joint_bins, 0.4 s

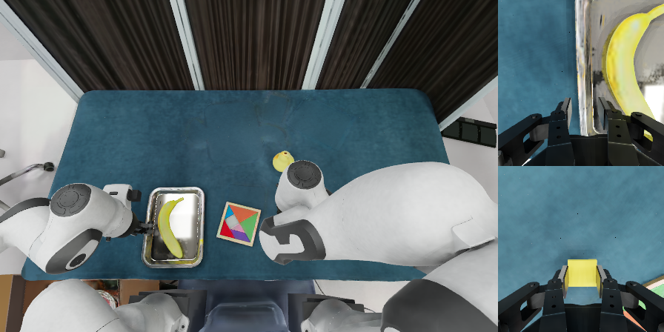R joints 10 2 13 -167 -3 169 111, 310 -116 49, 0 0 -100, -76 65 0, 32. L joints -39 -60 90 -175 86 121 -79, 238 322 67, 0 -2 -100, 4 -100 2, 32. Camera 104 -12 877, 40 1 -92, 3 -100 0

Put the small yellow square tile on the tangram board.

128 128 128 127 128 128 128 0 128 125 129 128 130 124 127 97
